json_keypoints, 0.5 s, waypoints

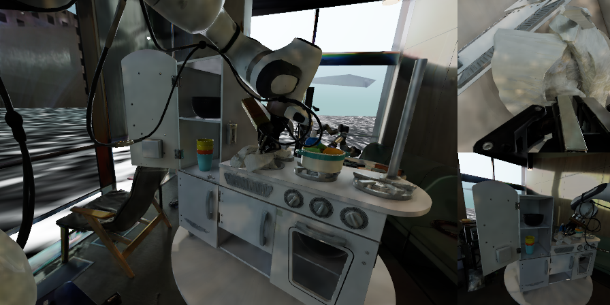R 626 -96 505, 31 37 -88, 61 63 48, 11. Camera 20 -301 660, 85 47 -24, 49 -87 3
{"arm": {"points": [588.5, -140.0, 610.1, 616.7, -105.5, 497.6, 635.4, -86.3, 512.4]}}

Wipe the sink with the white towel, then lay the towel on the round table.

{"arm": {"points": [530.8, -119.9, 727.1, 558.4, -102.0, 611.3, 574.6, -92.6, 618.3]}}
